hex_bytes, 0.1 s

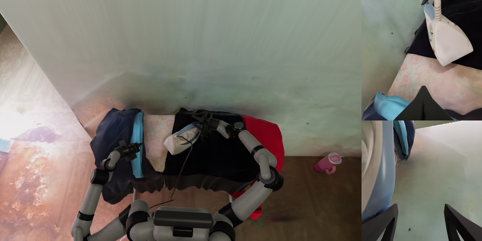R 97 980 610, -92 17 36, -10 -97 21, 54. L -170 989 468, 71 39 59, 38 50 -78, 0. Camera 1146, 2 85 52, 100 -3 0

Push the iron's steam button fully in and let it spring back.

8008037FD80080080065C800800800800800800FFF
